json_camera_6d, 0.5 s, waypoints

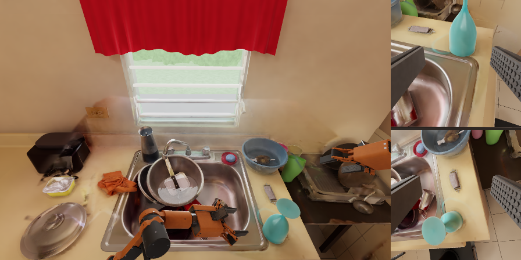R 449 117 613, -20 34 92, 92 39 6, 73. L 151 310 629, 82 27 50, 29 56 -77, 71. Base. Camera 761, 0 -81 -59
{"right": {"position": [0.449, 0.117, 0.613], "rotation": [0.337, -0.856, 0.393, 0.919, 0.390, 0.061], "gripper": 0.073}, "left": {"position": [0.151, 0.310, 0.629], "rotation": [0.491, -0.781, -0.385, 0.290, 0.564, -0.773], "gripper": 0.071}, "base": [0.000, 0.000, 0.000]}

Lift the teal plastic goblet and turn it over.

{"right": {"position": [0.449, 0.117, 0.613], "rotation": [0.337, -0.856, 0.392, 0.919, 0.389, 0.060], "gripper": 0.073}, "left": {"position": [0.162, 0.312, 0.618], "rotation": [0.471, -0.788, -0.396, 0.279, 0.559, -0.781], "gripper": 0.072}, "base": [0.000, 0.000, 0.000]}
